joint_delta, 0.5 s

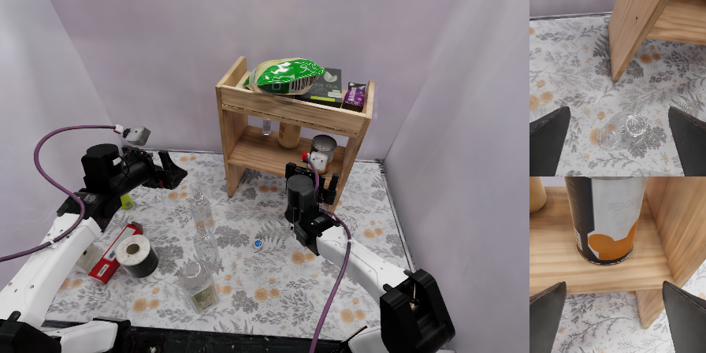R joints 32 85 59 16 53 5, 421 -196 262, 93 -35 -10, -34 -94 7, 85. L joints -4 71 67 -14 20 -9, 388 215 306, 87 -40 -29, -33 -91 26, 85. Camera -110 -50 866, 66 1 -75, 4 -100 3

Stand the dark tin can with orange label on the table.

R523569503634587480500
